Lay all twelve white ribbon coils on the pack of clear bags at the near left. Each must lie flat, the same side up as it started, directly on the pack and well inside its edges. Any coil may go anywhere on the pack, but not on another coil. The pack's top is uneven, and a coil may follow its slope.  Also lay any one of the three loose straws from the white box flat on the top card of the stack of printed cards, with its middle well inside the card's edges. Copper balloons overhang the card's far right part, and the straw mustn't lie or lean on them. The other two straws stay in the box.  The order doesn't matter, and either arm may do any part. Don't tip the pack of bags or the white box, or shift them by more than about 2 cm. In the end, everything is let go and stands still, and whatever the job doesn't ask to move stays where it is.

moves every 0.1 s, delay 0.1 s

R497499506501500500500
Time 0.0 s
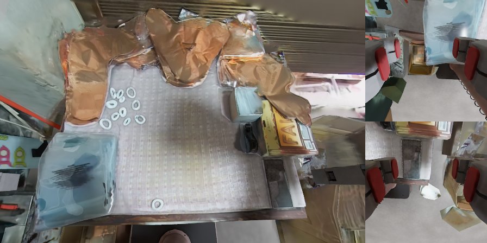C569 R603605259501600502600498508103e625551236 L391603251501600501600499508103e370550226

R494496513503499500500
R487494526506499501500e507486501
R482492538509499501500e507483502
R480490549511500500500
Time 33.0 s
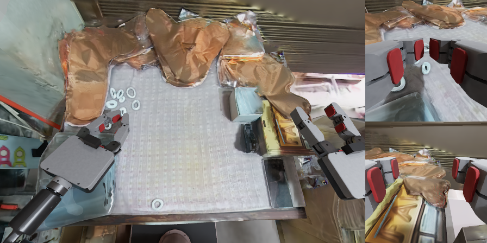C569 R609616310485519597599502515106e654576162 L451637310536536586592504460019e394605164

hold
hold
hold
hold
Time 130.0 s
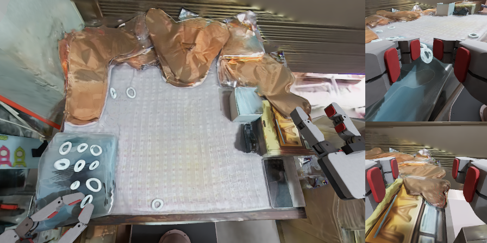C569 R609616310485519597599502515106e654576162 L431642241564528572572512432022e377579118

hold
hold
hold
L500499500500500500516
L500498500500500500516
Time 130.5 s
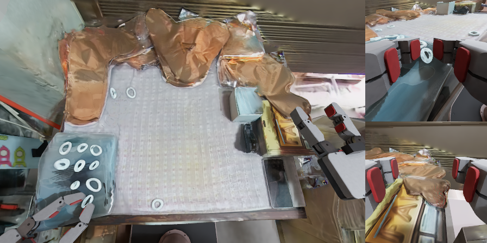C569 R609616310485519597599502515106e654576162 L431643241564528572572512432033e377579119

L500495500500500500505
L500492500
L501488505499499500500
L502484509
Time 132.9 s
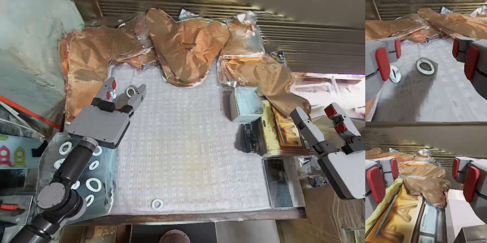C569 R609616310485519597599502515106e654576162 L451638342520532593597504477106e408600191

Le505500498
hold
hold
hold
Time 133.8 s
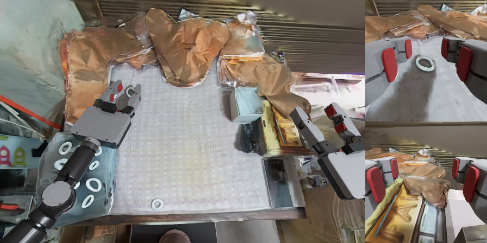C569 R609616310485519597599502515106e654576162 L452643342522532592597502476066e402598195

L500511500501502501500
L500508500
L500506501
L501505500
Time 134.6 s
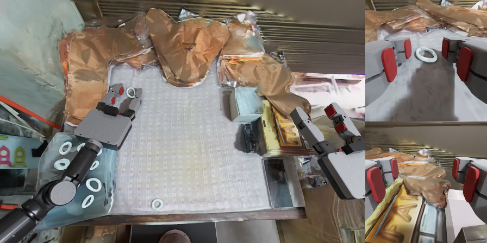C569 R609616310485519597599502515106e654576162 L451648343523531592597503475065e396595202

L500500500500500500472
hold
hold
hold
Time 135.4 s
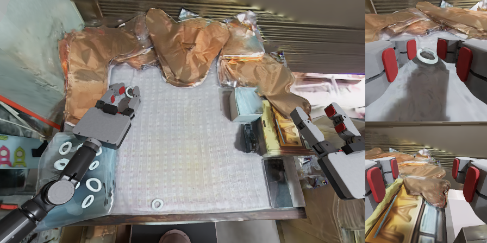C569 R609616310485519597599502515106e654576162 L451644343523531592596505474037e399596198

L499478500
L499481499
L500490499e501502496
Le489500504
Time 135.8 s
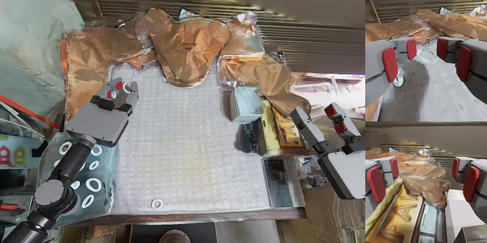C569 R609616310485519597599502515106e654576162 L452636343523531592597503475037e406599192

hold
hold
hold
hold
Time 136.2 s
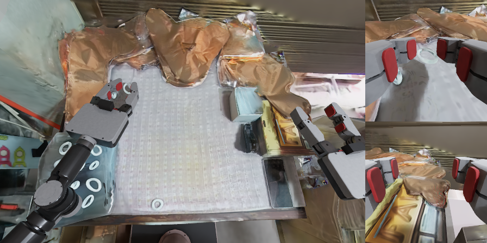C569 R609616310485519597599502515106e654576162 L451638342523532592597504475037e402600191

L496500494500501501500
L493499488
L487499474500504500500
L481498463500507501500
L475500454500508502500
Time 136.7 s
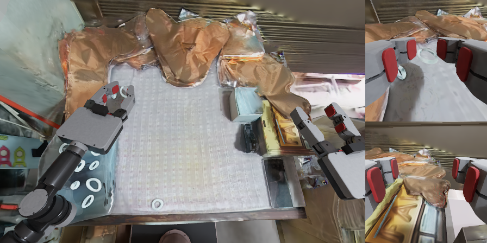C569 R609616310485519597599502515106e654576162 L446635333528531591595505469037e391601184

L474498450500508502500
L472498448500508502500
L472497448500508502500
L470498449500508502500
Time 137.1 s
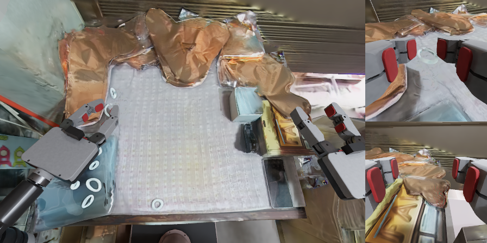C569 R609616310485519597599502515106e654576162 L436633311538531587591507458037e372598167

L470498449500508501500
L468498449501507501500
L468498450501507502500
L468501450500507502500e491478458
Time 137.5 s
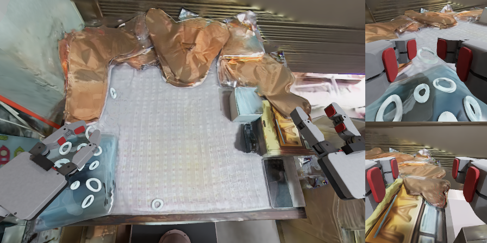C569 R609616310485519597599502515106e654576162 L425631289548531582584509447037e366591147

L469503450500508502500e491476465
L470506449500508501500
L469508450501507501500
L472509455501506501500
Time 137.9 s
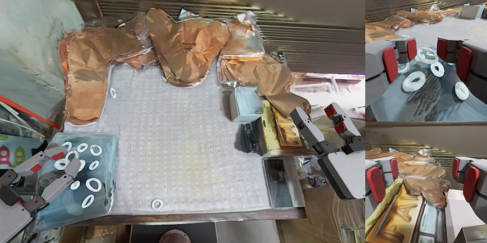C569 R609616310485519597599502515106e654576162 L415633267558531576577512437037e364583134

L474509460500506501500e490482489
L483509473500504501500e490487495
L490511485
L496510494
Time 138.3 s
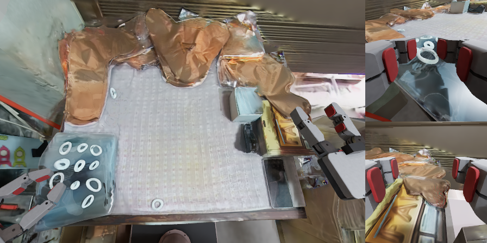C569 R609616310485519597599502515106e654576162 L408637255562531572573513432037e363579130

L499511499
L500506500
hold
hold
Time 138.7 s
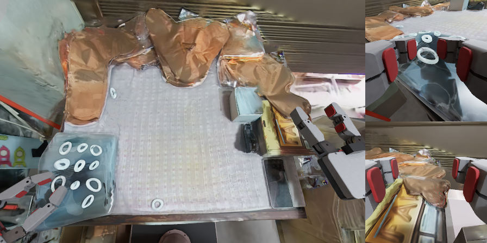C569 R609616310485519597599502515106e654576162 L407640254561532572573513433037e363579130

hold
L500499500500501500518
L500498500500501500518
L500495500500500500505
L500492500
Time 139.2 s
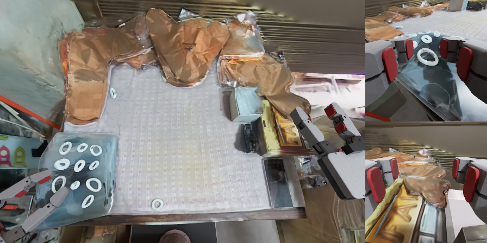C569 R609616310485519597599502515106e654576162 L407638254562531572572513432050e363579130

L503488505
L506485510499500500500
L513491523498501499540
L520497536497502499540
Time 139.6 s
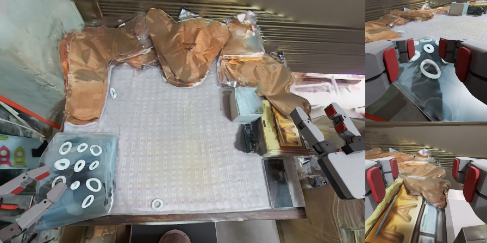C569 R609616310485519597599502515106e654576162 L410634259562532572573511432077e360579133

L527498548496500499528
L531498553496499499515
L533498555497496498506
L533499556497492498500
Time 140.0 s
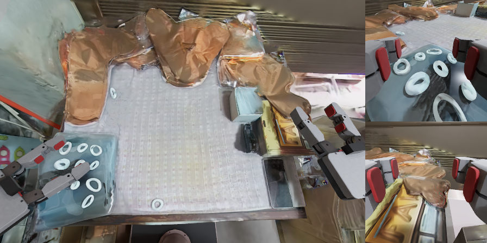C569 R609616310485519597599502515106e654576162 L420635281560536572575505434106e355583150

L534499555496489498500e500511546
L533499555496487498500e504511550
L535501553496487497500
L535500555497487497500
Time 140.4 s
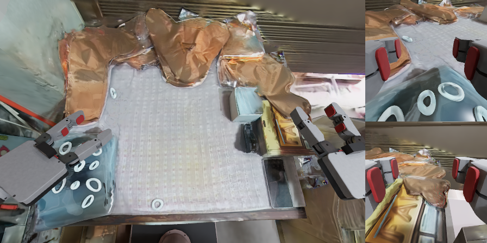C569 R609616310485519597599502515106e654576162 L432636306546538580587499451106e358588170

L535500555497487497500
L535499554497487497500e555518549
L531498547497489497500e558516536
L527498539497490496500
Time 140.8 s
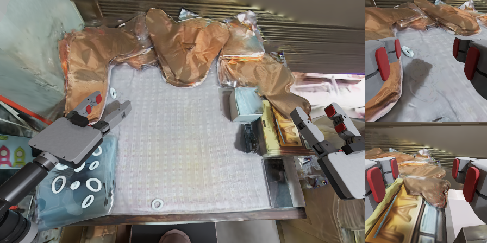C569 R609616310485519597599502515106e654576162 L443637329531541586595493469106e373594190

L516499527499493498500
L511498516500496499500
L504500507
L501500502
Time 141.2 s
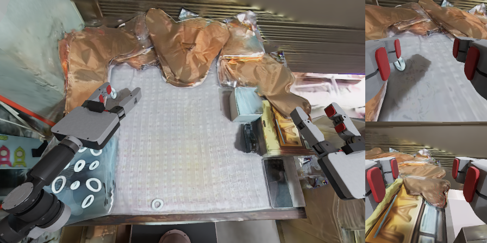C569 R609616310485519597599502515106e654576162 L448637337525541587597491476106e386596197

hold
hold
hold
L499506501
L499510501
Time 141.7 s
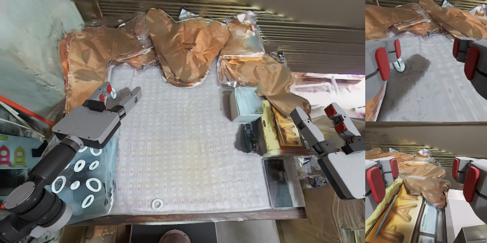C569 R609616310485519597599502515106e654576162 L447638337525541588597491476106e387597197

L498514502
L497518502
L497514501
L498510500
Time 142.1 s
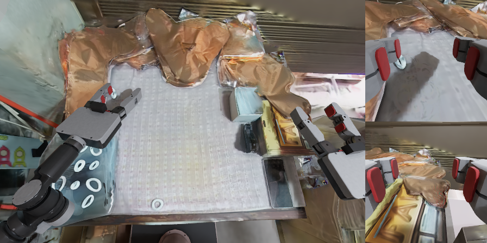C569 R609616310485519597599502515106e654576162 L446643338525541588597492476106e390598195

L499507500
L499507500
L504504498
L508502497
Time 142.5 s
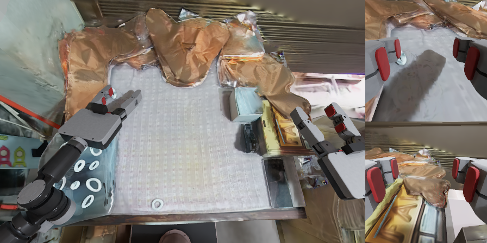C569 R609616310485519597599502515106e654576162 L447645338525541588597492476106e393599194

L511501496
L512501495
L512501494
L513501494
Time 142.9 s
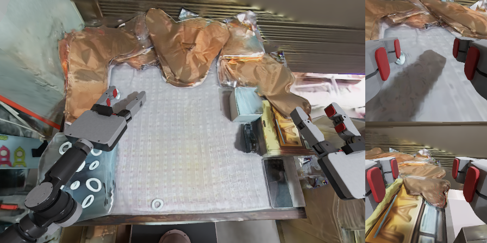C569 R609616310485519597599502515106e654576162 L452645336525541588597492476106e396599193

L512501495
L510501495
L505495497
L502490499
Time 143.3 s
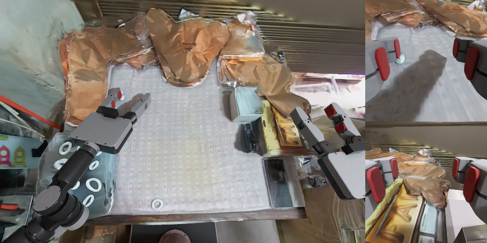C569 R609616310485519597599502515106e654576162 L456644335525541588597491476106e398600193

L497487501501498501500
L494485502502497501500
L485490504504494502500
L475496507506492504500
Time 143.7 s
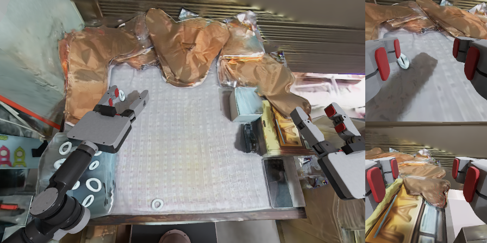C569 R609616310485519597599502515106e654576162 L453638336520538590598494481106e399600192

L472500507505491505500
L472500507505491506500
L482499505504494504500
L488500503502496503500
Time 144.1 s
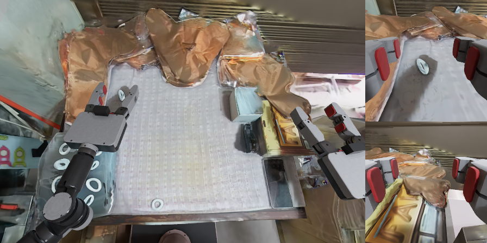C569 R609616310485519597599502515106e654576162 L442638338506532594600502493106e403601190

L495500502
hold
hold
hold
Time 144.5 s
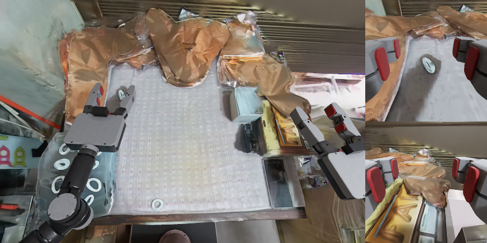C569 R609616310485519597599502515106e654576162 L440639338504532595600504495106e403601190

L494499501499501501500
L488499502498502503500
L475498503496501506500
L467497505494500509500
L474497504496498506500
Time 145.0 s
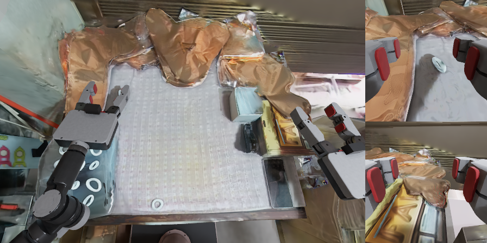C569 R609616310485519597599502515106e654576162 L431639339502539592599512493106e401601190

L484497503498498504500
L492499501
hold
hold
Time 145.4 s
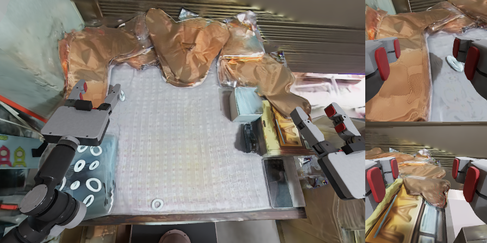C569 R609616310485519597599502515106e654576162 L426638339499541591599515495106e399600192

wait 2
L500505500
L501510501
L500513501
L500514500
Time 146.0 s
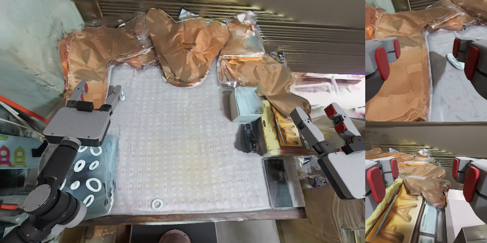C569 R609616310485519597599502515106e654576162 L426641340499541591599516495106e399600192

L499512500499500500500
L499509500
L500506501
L500506500
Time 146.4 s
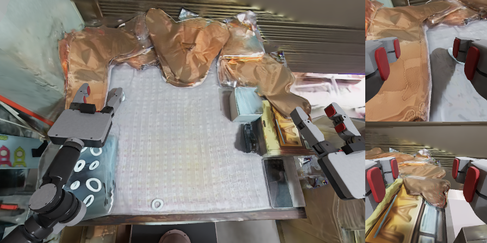C569 R609616310485519597599502515106e654576162 L426645340499541591599515495106e399600192

L498504496
L497502493
L496502490
L495501489
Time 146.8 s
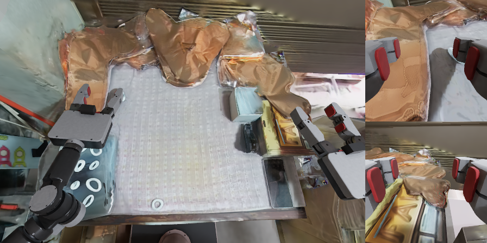C569 R609616310485519597599502515106e654576162 L426645338499540591599515494106e399601190

L495502489
L496502489
L496501489
L496502490
